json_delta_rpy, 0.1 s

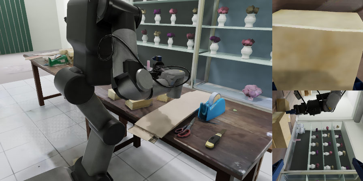R 285 -65 235, 30 96 0, 0 0 100, 101. L 407 412 27, 13 -6 -99, 42 91 0, 77. Camera -419 -903 514, 54 77 -36, 82 -57 0

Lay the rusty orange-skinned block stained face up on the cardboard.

{"left": {"position": {"x": -2.0, "y": -0.9, "z": 13.8}, "rotation": {"roll": -0.1, "pitch": 0.1, "yaw": 0.1}, "grip": 0.74}}
